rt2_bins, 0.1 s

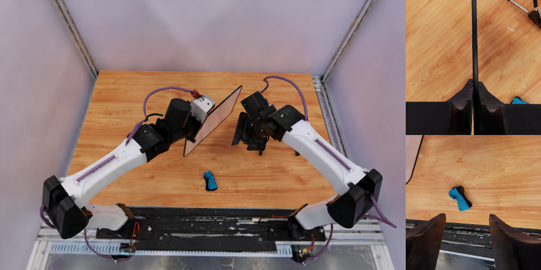R 249 -103 198, 38 22 -90, -16 -94 -30, 55. L 292 43 247, 67 -54 -50, -67 -73 -11, 5. Camera -169 29 956, 51 0 -86, 1 -100 0

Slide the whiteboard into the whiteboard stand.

0 132 128 138 134 130 119 92 119 124 129 136 121 129 255
